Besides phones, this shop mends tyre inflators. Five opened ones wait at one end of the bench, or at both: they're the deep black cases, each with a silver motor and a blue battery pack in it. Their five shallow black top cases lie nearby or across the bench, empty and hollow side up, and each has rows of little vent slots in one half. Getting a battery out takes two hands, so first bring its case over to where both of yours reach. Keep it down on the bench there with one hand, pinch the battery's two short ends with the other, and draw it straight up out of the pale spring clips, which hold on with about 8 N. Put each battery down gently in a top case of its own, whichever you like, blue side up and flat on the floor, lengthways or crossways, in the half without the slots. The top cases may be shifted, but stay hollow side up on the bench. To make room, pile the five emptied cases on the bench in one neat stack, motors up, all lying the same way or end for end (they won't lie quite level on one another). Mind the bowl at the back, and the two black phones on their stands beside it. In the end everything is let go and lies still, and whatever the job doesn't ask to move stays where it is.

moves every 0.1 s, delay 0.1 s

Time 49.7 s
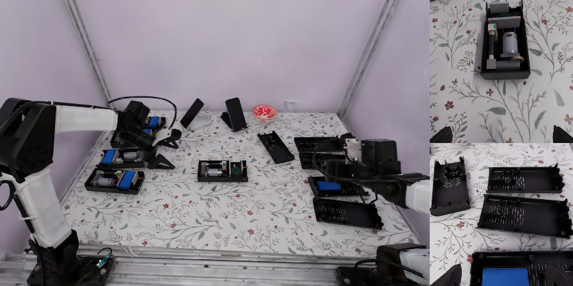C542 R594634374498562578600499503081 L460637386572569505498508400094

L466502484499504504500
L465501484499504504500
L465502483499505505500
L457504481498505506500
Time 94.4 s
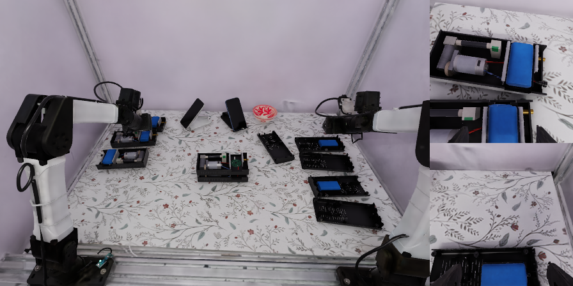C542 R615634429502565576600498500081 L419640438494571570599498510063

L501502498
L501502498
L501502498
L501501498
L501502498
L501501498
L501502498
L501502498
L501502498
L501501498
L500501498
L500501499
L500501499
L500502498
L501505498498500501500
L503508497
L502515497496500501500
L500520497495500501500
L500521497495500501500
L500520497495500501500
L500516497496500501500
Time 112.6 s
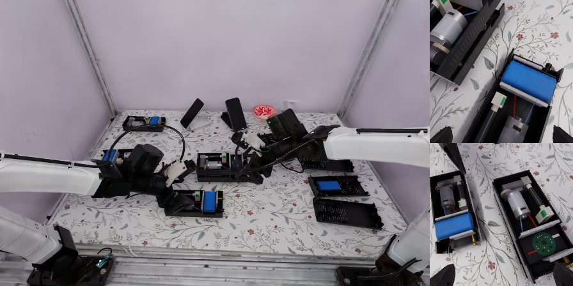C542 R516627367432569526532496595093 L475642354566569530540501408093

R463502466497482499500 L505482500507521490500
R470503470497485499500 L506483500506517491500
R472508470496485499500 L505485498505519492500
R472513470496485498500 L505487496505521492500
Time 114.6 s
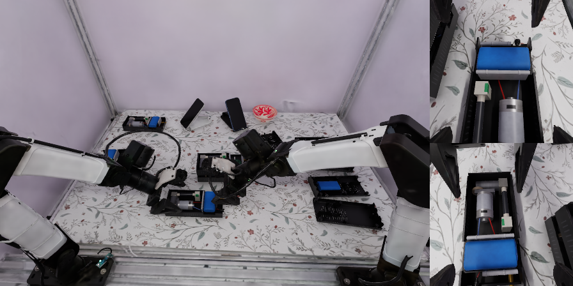C542 R497639355429570508508496600093 L471647353578563502500503400093

R502511486497496499500 L508490504503503493500
R502511486497496499500 L508490504503503494500
R502510487497496499500 L507492503502503495500
R501507491498497499500 L505494503501502496500
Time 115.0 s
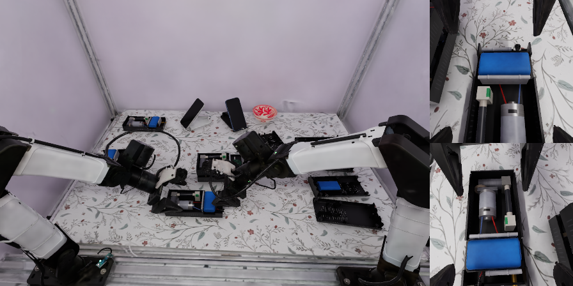C542 R497641353429570507507497600093 L472646353579561502499505400093

R500502496 L503495503501501497500
L502496503
L502496502
L501498501
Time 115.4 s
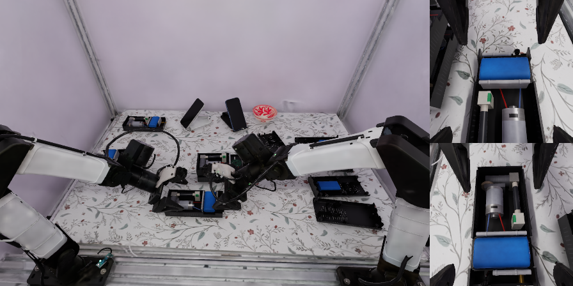C542 R497642352429570504504499600093 L473645353581558501498505400093

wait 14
L500504500499500501500
L499508500498500502500
L499515499496500504500
L497521497494500505500
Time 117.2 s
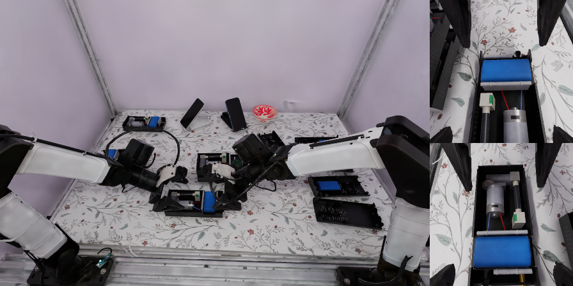C542 R497642352429571504504499600093 L473645354581558501498505400093

L497521496494500505500
L496520496494500505500
L496517495495500504500
L496518495494500504500
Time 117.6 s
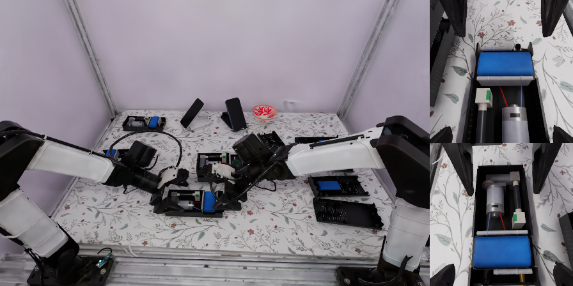C542 R497642352429571504504499600093 L473649353580560499498501400093

L496518495494500504500
L497518497497500503500
L499517498500500501500
L500515500502500499500
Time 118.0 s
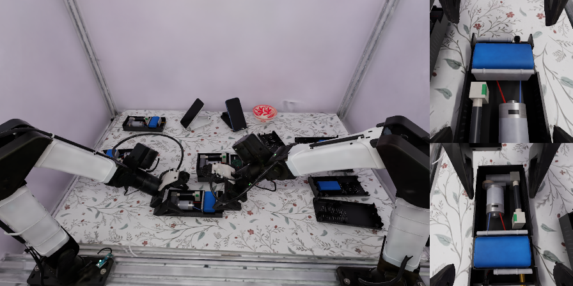C542 R497642352429571504504499600093 L473652353579562497498498400093

L499512500
L496512497
L496512495
L496512494
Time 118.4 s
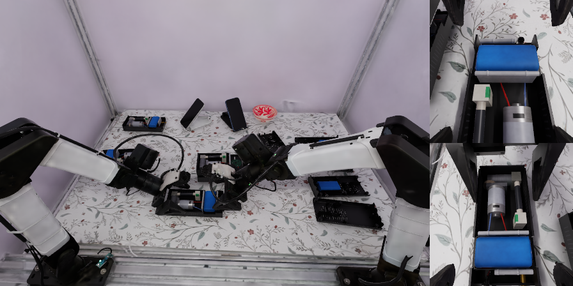C542 R497642352429571504504499600093 L474652354580560499498501400093

L495512494
L495511495
L496508496
L498504498
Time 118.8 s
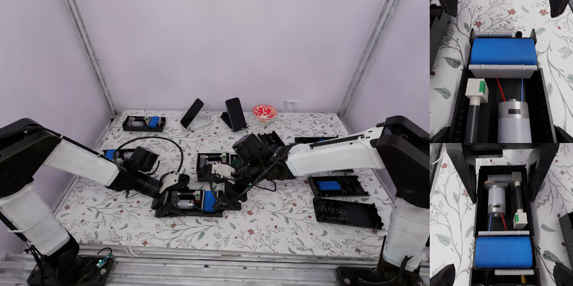C542 R497642352429571504504499600093 L473654353580561498498501400093

L499502499
hold
hold
L499501500500500501477
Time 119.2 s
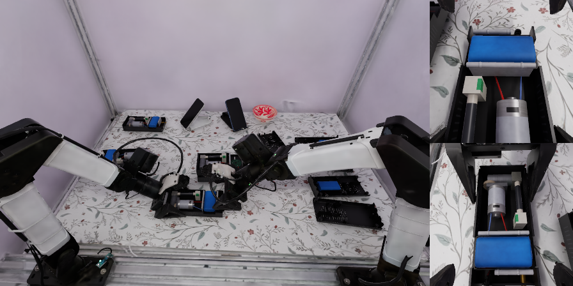C542 R497642352429571504504499600093 L473655353579561498498500400093

L499501500500500501477
L499501500499500501484
L499501499499500501488
L500500499499500501488
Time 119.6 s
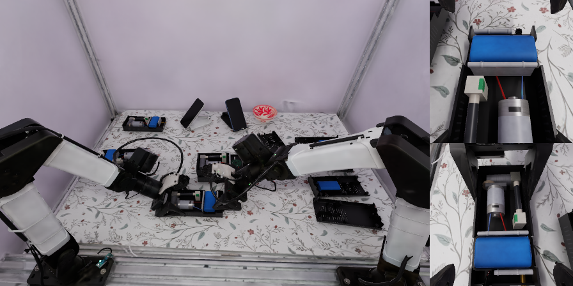C542 R497642352429571504504499600093 L473655353579561499498501400084

L500501499499500501488
R494504500 L497505497498500503490
R489508501 L493510496497499505490
R484513501 L489517492495498508490
R481517502 L485522489493497511490
R484515502 L484524488493497511490
R488512503 L481527487492497513490
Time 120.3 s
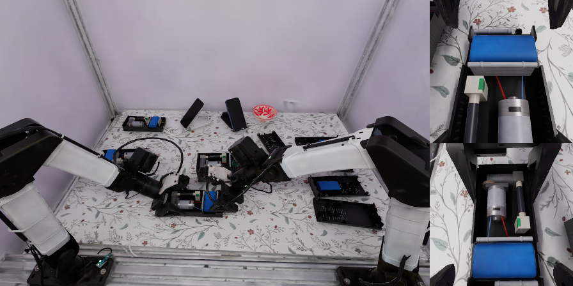C542 R494646351430572503503499600093 L473655353579561499498501400084

R490508504500502502500 L479530486491496514490
R490506504501502503500 L477533484490496515490
R491507503 L476535483490496516490
R492508501 L475536482489495517490
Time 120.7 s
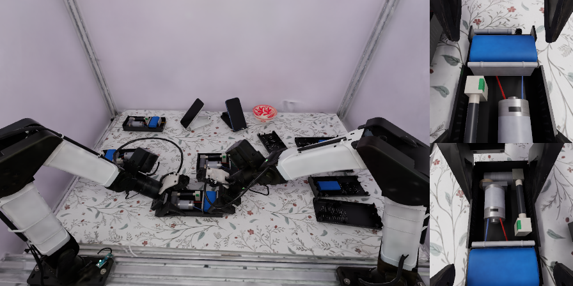C542 R493647352429571505505498600093 L473655353579561499498501400084

R494510500 L474538481489495518490
R495512500 L472541480488495519490
R496513499 L470543479488495520490
R497513499 L470543479487495520490
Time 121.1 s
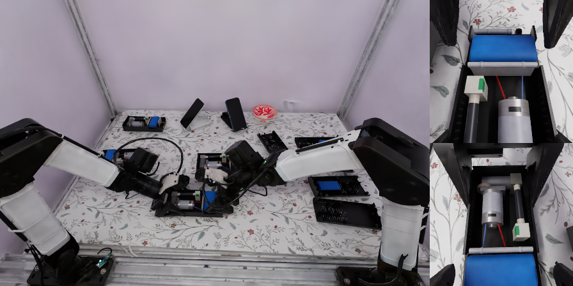C542 R492648353429570505505497600093 L473655353579561499498501400084

R497511498 L470543479487495520490
R498510498 L470543479487495520490
R498509498 L470543479487495520490
R499510498 L470543479487495520490
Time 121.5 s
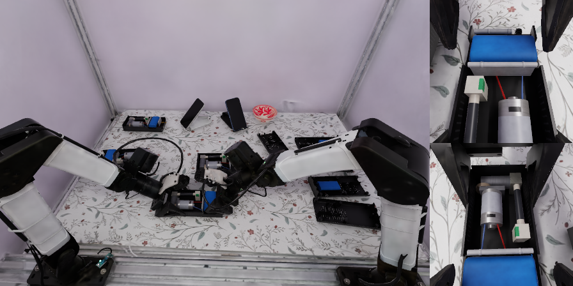C542 R491648353428570506505497600093 L473655353579561499498501400084

R499510498 L470543479487495520490
R499509498 L470543479488495520490
R500507498 L470543479487495520490
R501503499 L470543479487495520490
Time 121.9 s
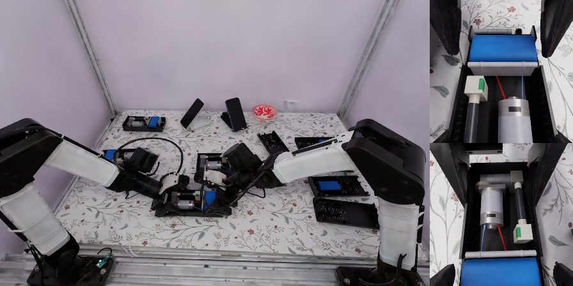C542 R491650352429570505505498600093 L473655353579561499498501400084

R501501499 L470543479487495520490
R502502499 L470543479487495520490
R502502499 L470543479487495520490
L470543479487495520490
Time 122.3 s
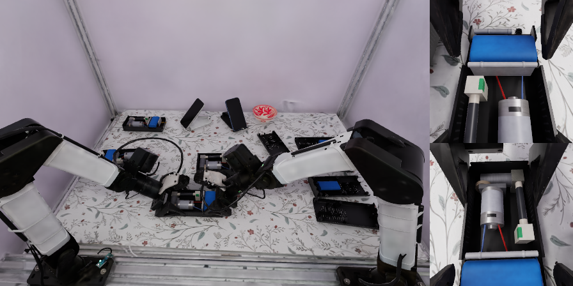C542 R491651352429570505505498600093 L473655353579561499498501400084

L470543479487495520490
L470543479487495520490
L470543479487495520490
R500499500500500500463 L470543479487495520490
R500499500500500500463 L470543479487495520490
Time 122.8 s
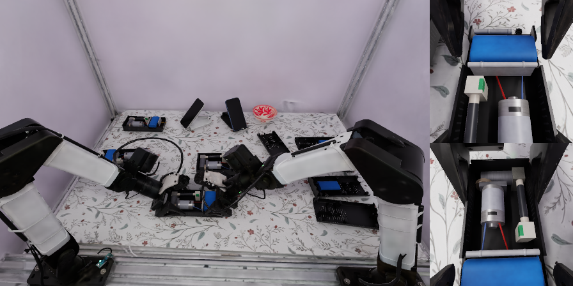C542 R491651352429570505505498600087 L473655353579561499498501400084

R500499500500500500475 L470543479487495520490
R500499500500500500484 L470543479487495520490
R500499500500500500484 L470543479487495520490
R500499500500500500484 L470543479487495520490
R500493500 L470543479488495520490
R500487500 L470543479487495520490
R500481500 L470543479487495520490
R500474500 L470543479487495520490
R502463500 L470543479487495520490
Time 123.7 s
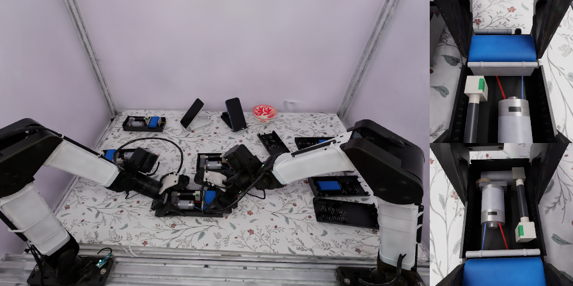C542 R491651352429570505505499600073 L473655353579561499498501400084

R503452500 L470543479487495520490
R504446501 L470543479487495520490
R504445502 L470543479487494520490
R504459501 L470543479487495520490
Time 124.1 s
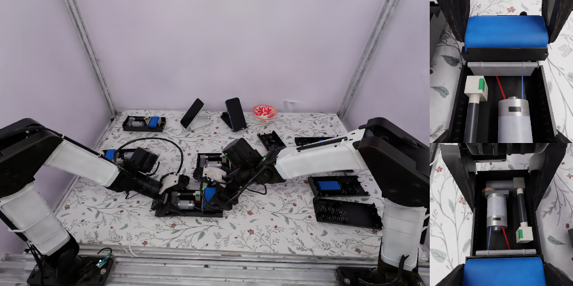C542 R492642351430571504505499600073 L473655353579561498498501400084

R502473502 L470543479487494520490
R500480504 L470543479487495520490
R498481505501499503490 L470543479487494520490
R497479506502499504490 L470543479487494520490
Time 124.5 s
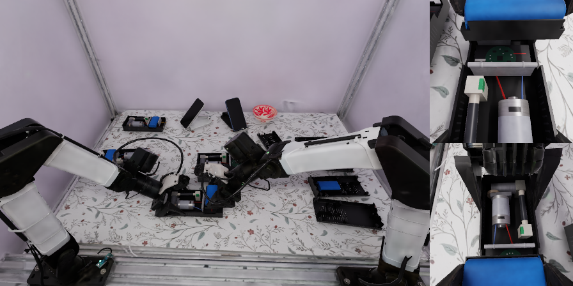C542 R493641350432573503505501600073 L473655353579561498498501400084

R496478507503499504490 L470543479487495520490
R495478507503499505490 L470543479487494520490
R496482504502499504490 L470543479487494520490
R497488501502499503490 L470543479487494520490
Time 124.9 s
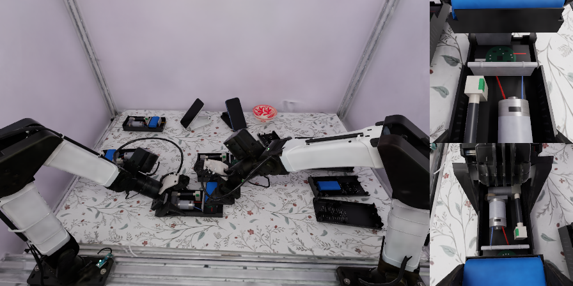C542 R492637351431572504506500600073 L473655353579561498498501400084

R498494498 L470543479487495520490
R499500498 L470543479487494520490
R500502498 L470543479487494520490
R500502498 L470543479487494520490
